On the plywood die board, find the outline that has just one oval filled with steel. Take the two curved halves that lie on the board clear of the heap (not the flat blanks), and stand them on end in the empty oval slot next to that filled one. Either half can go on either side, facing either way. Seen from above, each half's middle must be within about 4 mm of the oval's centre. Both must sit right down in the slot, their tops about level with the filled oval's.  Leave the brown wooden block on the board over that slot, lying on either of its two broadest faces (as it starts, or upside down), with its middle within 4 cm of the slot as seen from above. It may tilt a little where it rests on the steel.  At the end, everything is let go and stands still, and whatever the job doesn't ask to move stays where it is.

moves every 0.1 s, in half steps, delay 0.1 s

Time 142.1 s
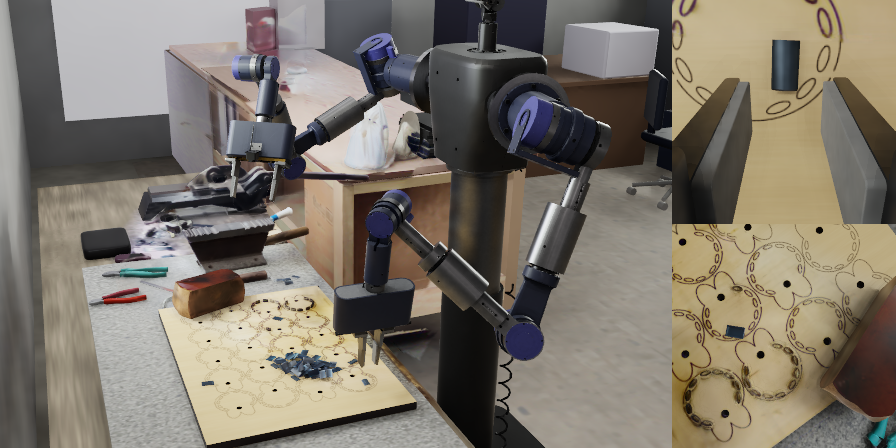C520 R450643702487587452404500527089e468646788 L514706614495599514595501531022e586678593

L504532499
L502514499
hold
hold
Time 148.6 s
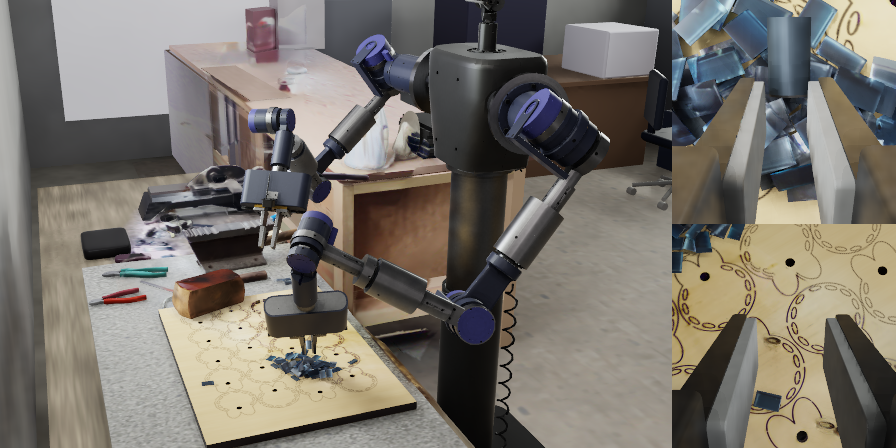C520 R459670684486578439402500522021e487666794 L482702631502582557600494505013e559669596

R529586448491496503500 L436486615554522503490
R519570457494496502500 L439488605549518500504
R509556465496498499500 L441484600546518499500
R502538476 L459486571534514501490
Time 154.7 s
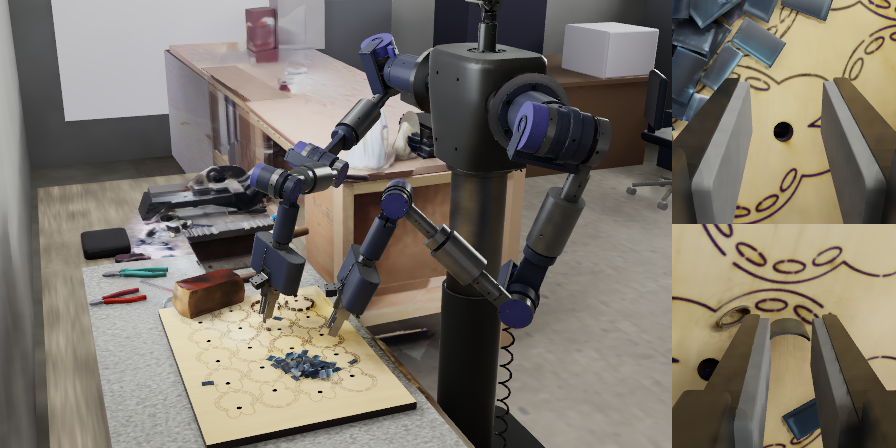C520 R457707678478598504441483579013e497642757 L497700642463593500478491597022e591683641

L537498485504442475500
L538498489504442475500e456488513
L535508490504450480500e466494488
L530518488502460482500
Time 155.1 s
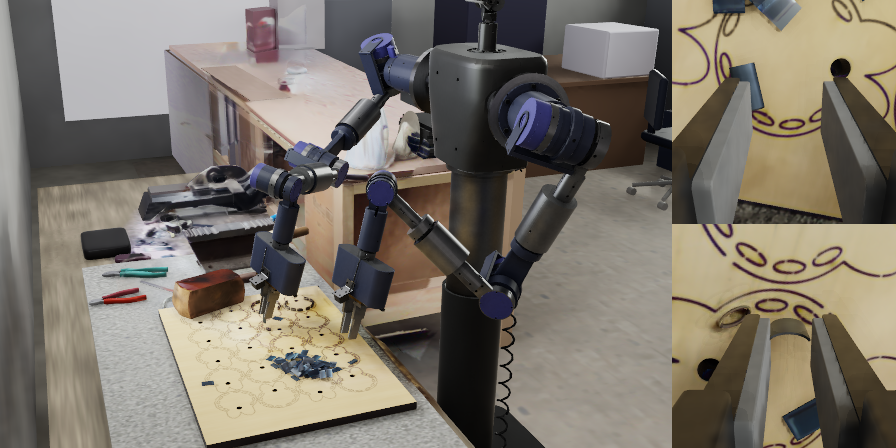C520 R457707678478598504441483579013e497642757 L504700639482598491438496578022e584681644

L519538494502474489500
L508552499500486494500e521510469
L506546500499494496500e519512449
L502532495
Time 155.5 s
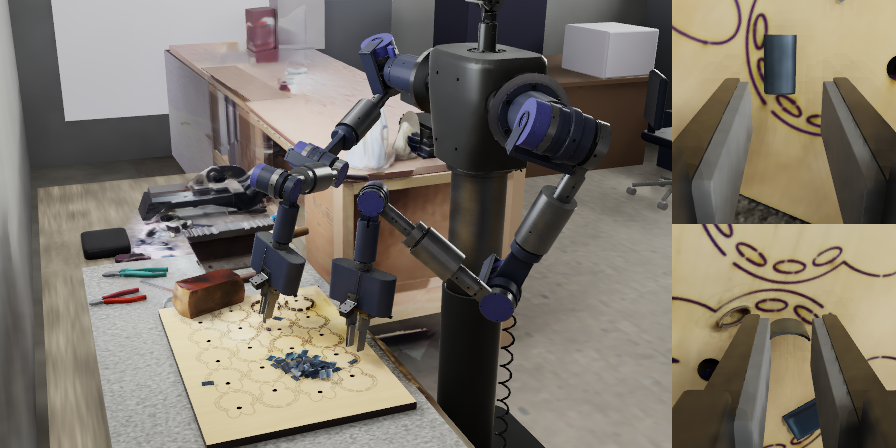C520 R457707678478598504441483579013e497642757 L507708639490599490427499569022e584682642

L501516497
L502504499e502502489
Le499502490
hold
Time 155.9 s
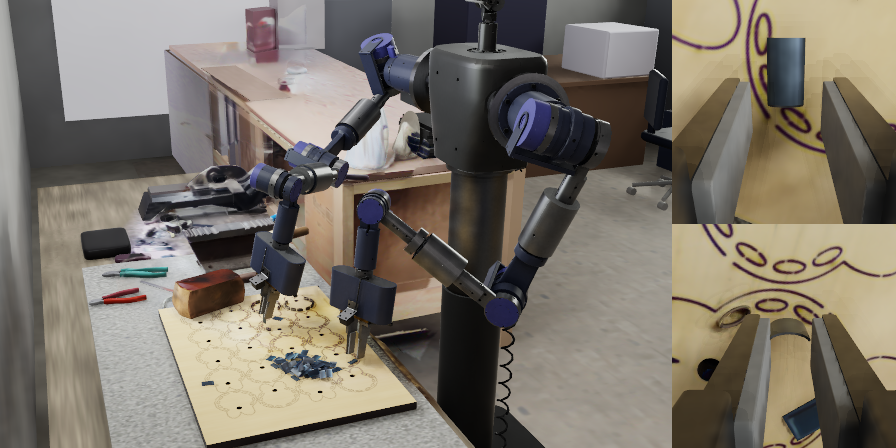C520 R457707678478598504441483579013e497642757 L507711638490599490428500569022e586683638

hold
hold
R499502496503498501490
R497506492
R498506494503498501490
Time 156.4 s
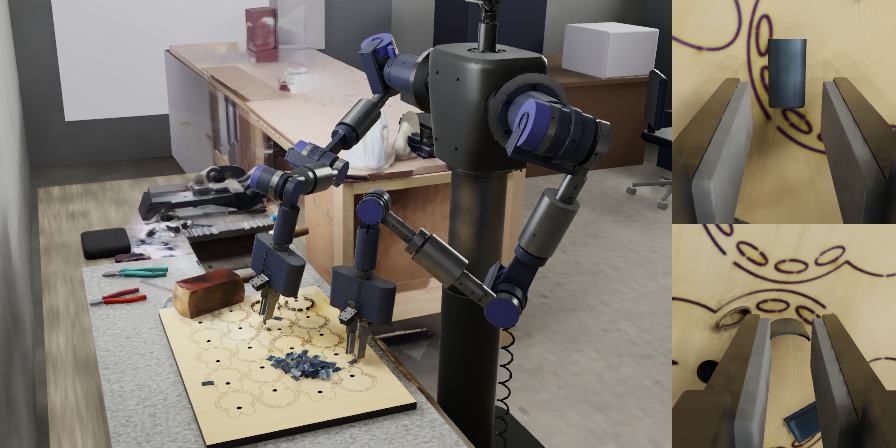C520 R457708678478597505440482578013e497641757 L507711638490599490428500569022e586683638

R499504496
hold
hold
hold
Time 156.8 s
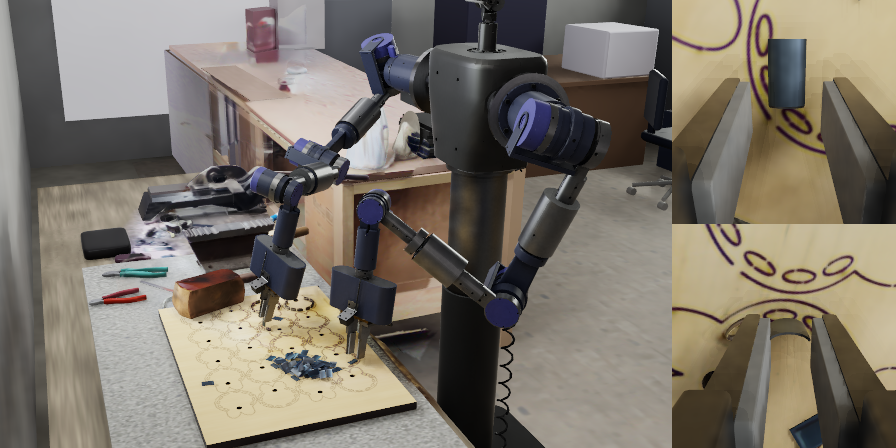C520 R457708677478597506440481578013e498640755 L507711638490599490428500569022e586683638

hold
R500502500
R497504499
R497504499
R499504498
R499506498
R502506499
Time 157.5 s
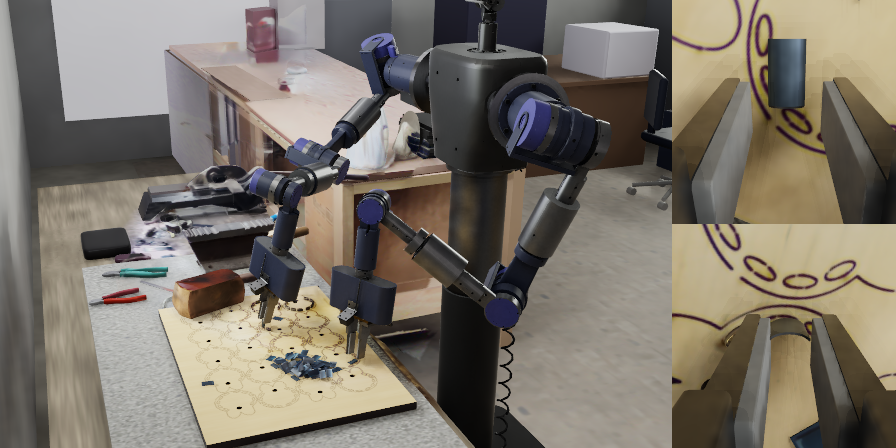C520 R456709677478597506440481578013e498640755 L507711638490599490428500569022e586683638

hold
R501502497
R501502497
R502504499
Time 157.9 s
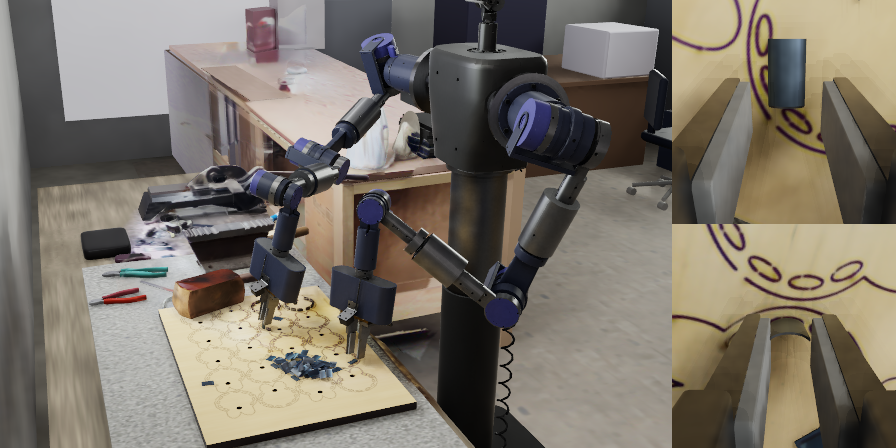C520 R457710676478597506440481578013e498640755 L507711638490599490428500569022e586683638

R500504500497500499490
R500504500494500496490
R500504500492500494490
R500500500500500500490
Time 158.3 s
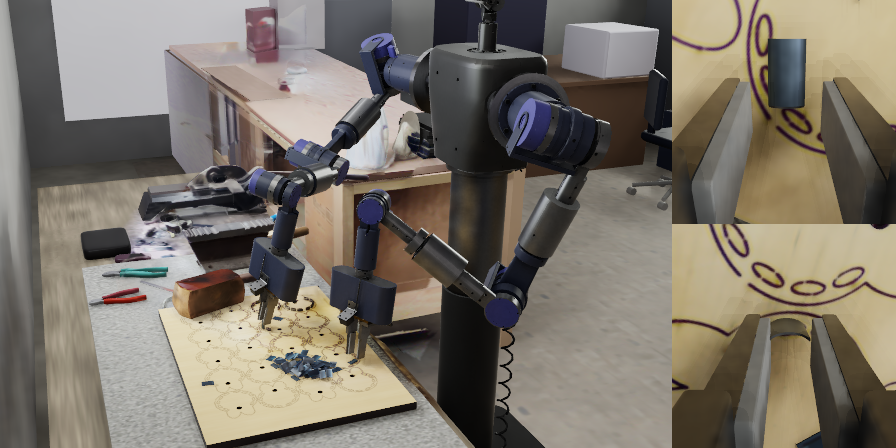C520 R456709676479598503439485578013e497641756 L507711638490599490428500569022e586683638

R500500500500500500490
hold
hold
hold
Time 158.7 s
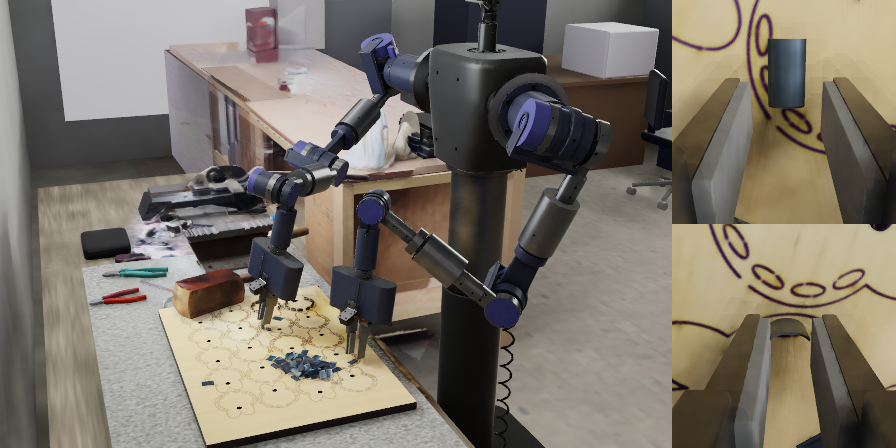C520 R456709676479598502439485578013e497642757 L507711638490599490428500569022e586683638

hold
R501494502503500501490
R502490506506500504490
R501492504506500504490
hold
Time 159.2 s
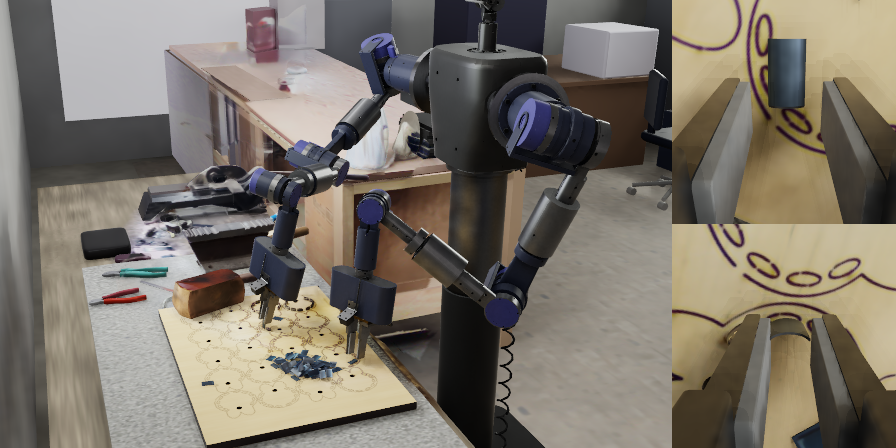C520 R457709677478597505439482577013e498641756 L507711638490599490428500569022e586683638

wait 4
R500502500
R498504501
hold
R500502500
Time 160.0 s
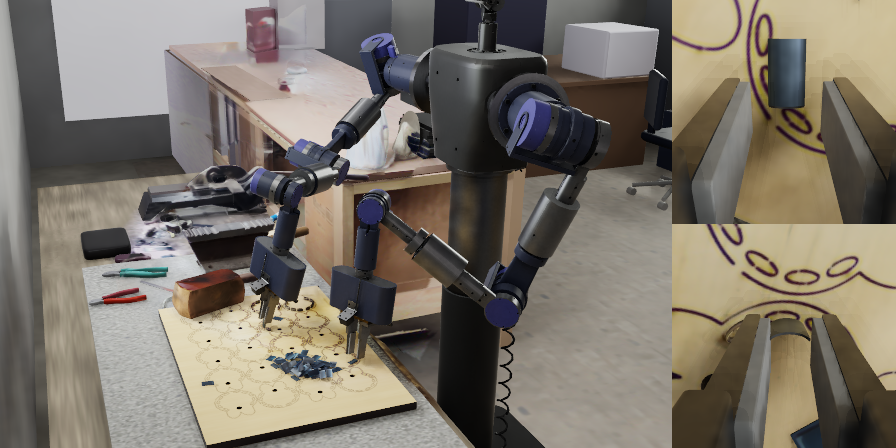C520 R457709677478597506439482577013e498641756 L507711638490599490428500569022e586683638

R499504498
R501504497
R502504499
R501504497
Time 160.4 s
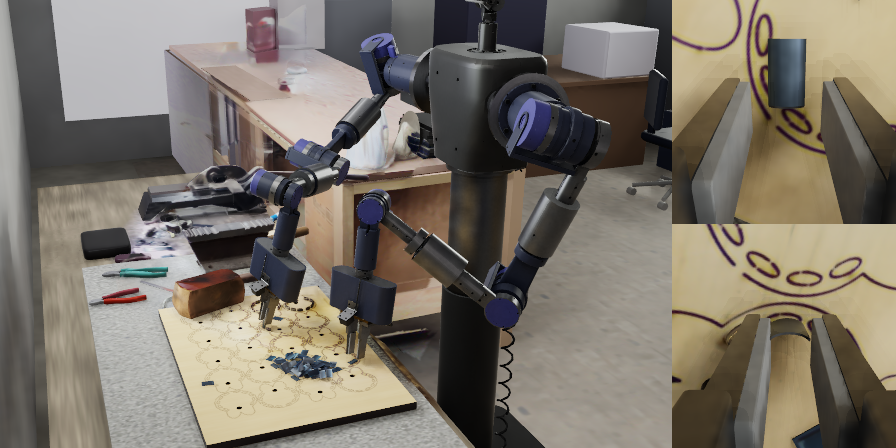C520 R457710677478597506439482577013e498641756 L507711638490599490428500569022e586683638

hold
R500502500495500498490
R498502501492500494490
R498506501492500494490
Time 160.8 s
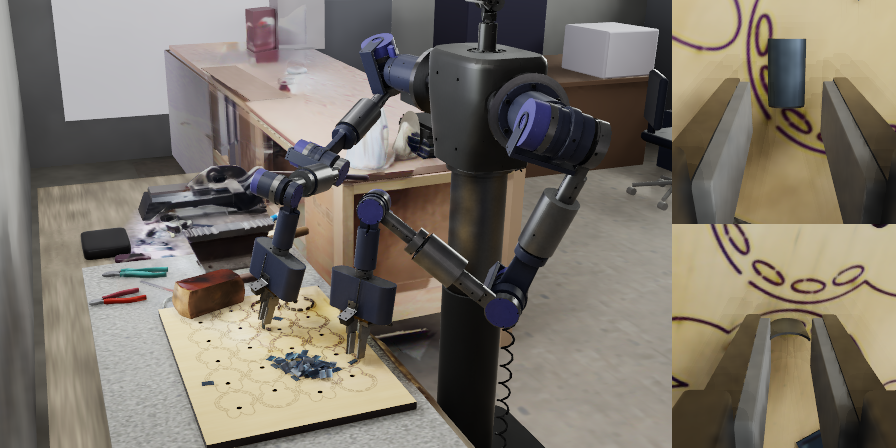C520 R456709676478597503439484578013e498641756 L507711638490599490428500569022e586683638

R499506503492500494490
R499504503494500496490
R500500500500500500490
R500500500500500500490
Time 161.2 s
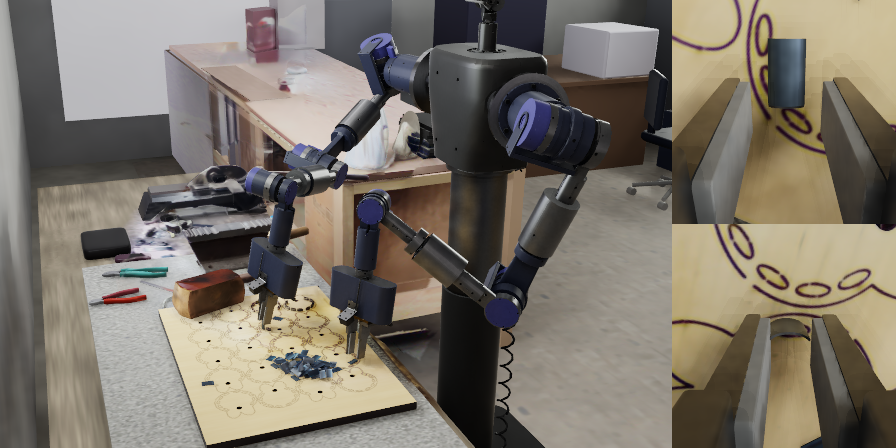C520 R456709676481598499439489579013e497644759 L507711638490599490428500569022e586683638

hold
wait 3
R501496504505500502490
R501490508509500508490
R500494506506500506490
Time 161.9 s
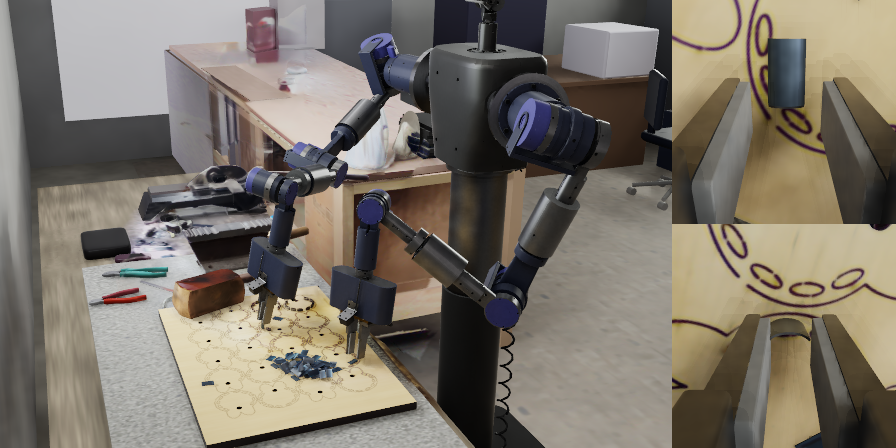C520 R456709677479598503439484578013e497643758 L507711638490599490428500569022e586683638

R501498502506500504490
hold
hold
hold
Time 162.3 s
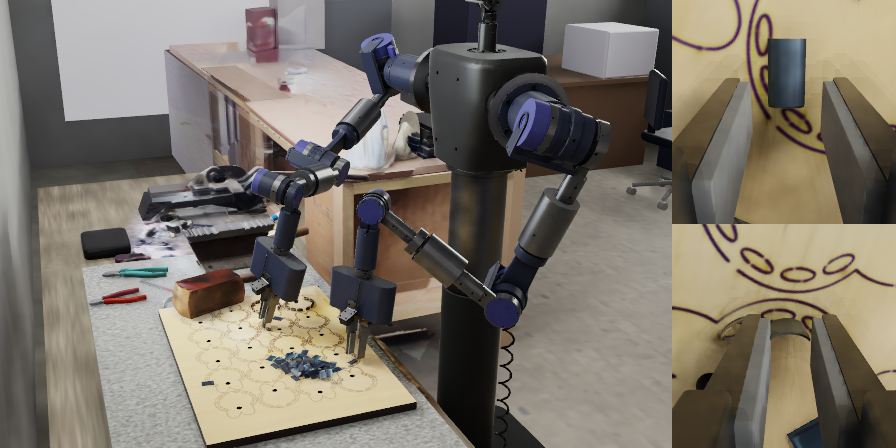C520 R457709678477597506440481577013e498641756 L507711638490599490428500569022e586683638

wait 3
R499500498
R499502496
hold
R501502497
R501504497
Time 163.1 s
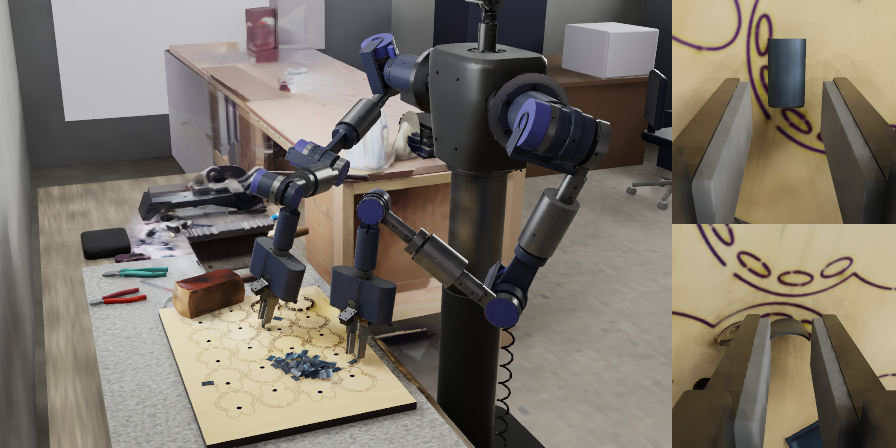C520 R456710677477597506440481577013e498641756 L507711638490599490428500569022e586683638

hold
R502502499
R501504497497500499490
hold
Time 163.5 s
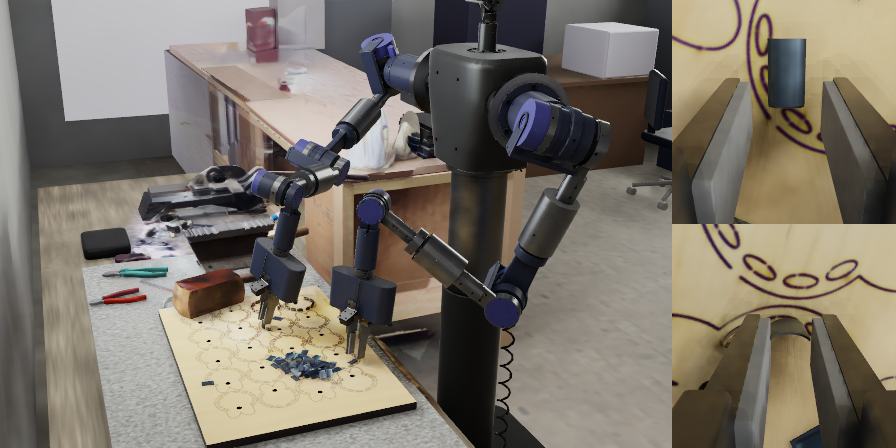C520 R457709676477597505440481578013e498641756 L507711638490599490428500569022e586683638

R500502500497500497490
R498502501494500496490
R498506501494500494490
R499506503494500494490
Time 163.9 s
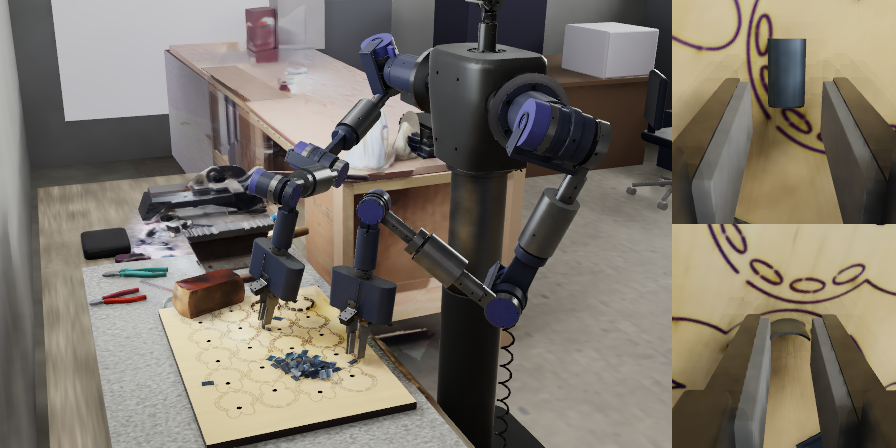C520 R456710677480598502439486578013e497643758 L507711638490599490428500569022e586683638

R499504503494500496490
R498504501494500496490
R496504501492500494490
R496504501492500494490
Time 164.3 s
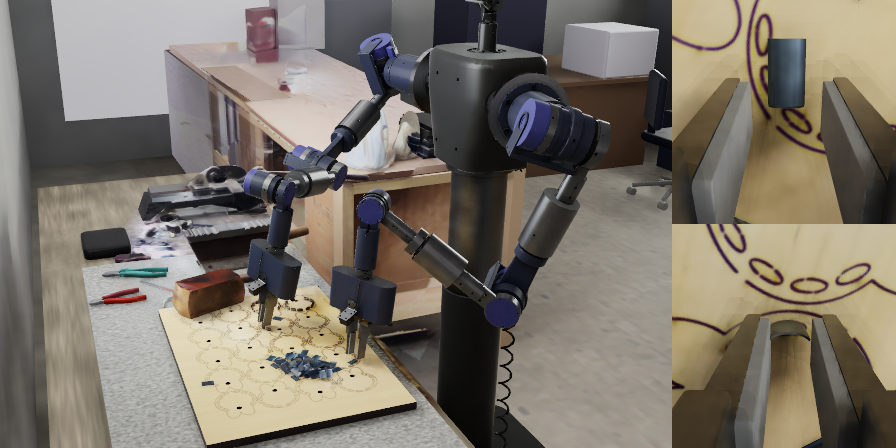C520 R456711677484599496439493579013e496646761 L507711638490599490428500569022e586683638

R498504501494500496490
hold
hold
hold
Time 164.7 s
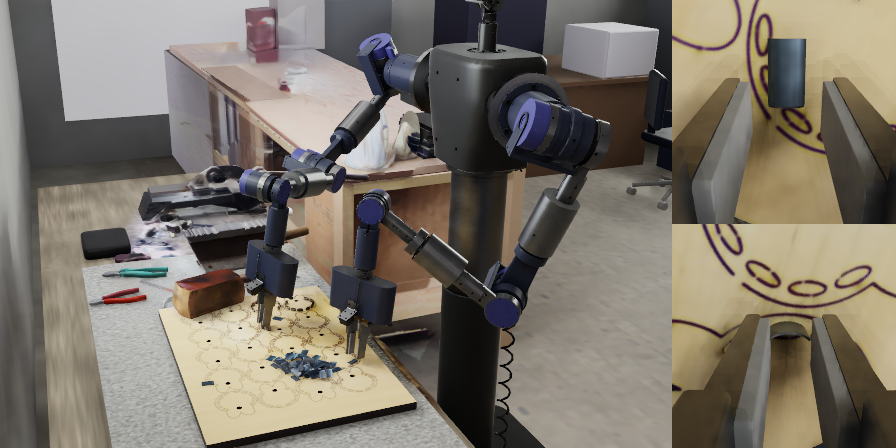C520 R456711677486599494439496579013e496648763 L507711638490599490428500569022e586683638

hold
R500500500500500500514
R500500500500500500509
hold
hold
